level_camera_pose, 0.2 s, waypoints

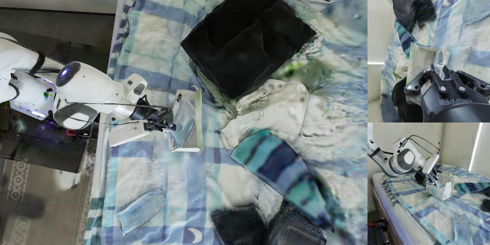R -48 768 95, 63 73 -28, -78 60 -18, 32. Camera 969, 0 99 15, 100 0 0
R488692274563573472422560482032

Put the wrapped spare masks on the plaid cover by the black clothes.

R491694273564572473423561481032
